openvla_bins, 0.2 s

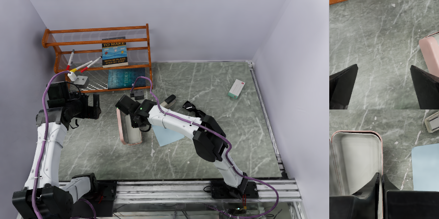R -121 62 951, -18 1 98, 97 -15 18, 3. L -319 -3 851, 13 -26 96, 98 15 -10, 91. Camera 952, 1 -50 -86

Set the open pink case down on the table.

129 129 129 129 128 129 0 129 128 128 128 129 128 255
